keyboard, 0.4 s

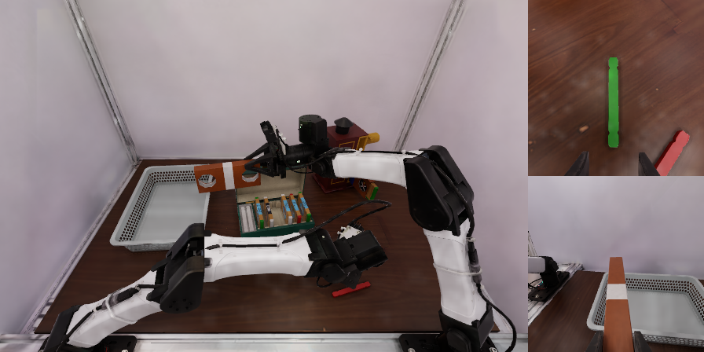R -40 397 537, -98 7 -18, -18 1 98, 21. L 206 599 365, 37 77 52, 82 -1 -57, 37. Camera 659, 0 63 77, 100 0 0

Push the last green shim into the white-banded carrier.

R> x21 L> x1
